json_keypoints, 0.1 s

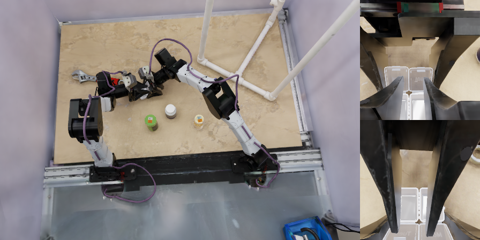R 363 153 23, -30 85 -44, 94 33 -1, 55. L 360 148 56, 27 -94 -20, -96 -29 5, 24. Camera -123 19 1215, 27 -1 -96, -6 -100 -1
{"right": {"points": [399.5, 51.9, 75.7, 327.9, 141.0, 23.5, 398.3, 165.8, 22.7]}, "left": {"points": [327.7, 261.1, 80.2, 339.4, 141.9, 56.8, 381.5, 154.7, 54.5]}}

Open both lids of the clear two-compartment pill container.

{"right": {"points": [399.4, 52.1, 75.9, 331.0, 142.2, 23.4, 395.1, 164.9, 22.8]}, "left": {"points": [331.6, 261.5, 79.7, 348.1, 143.3, 54.3, 389.7, 157.5, 53.3]}}
